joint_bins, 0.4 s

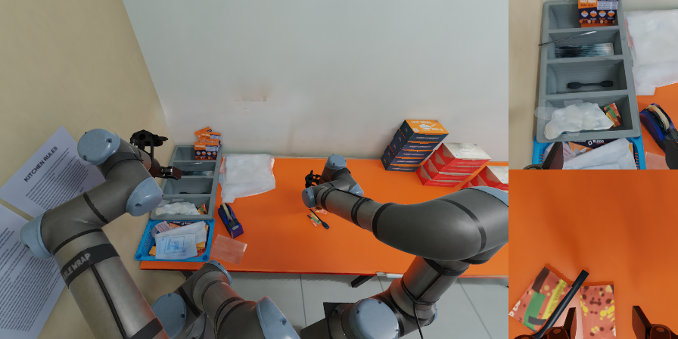R joints -71 -104 -118 -48 90 -51, 508 -274 48, 0 0 -100, 94 -34 0, 54. L joints -45 -54 -111 -86 70 42, 374 361 409, 46 -3 -89, -2 -100 2, 88. Camera -80 46 975, 66 1 -75, 2 -100 0

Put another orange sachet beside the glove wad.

128 129 126 130 127 127 156 128 128 128 128 128 128 255
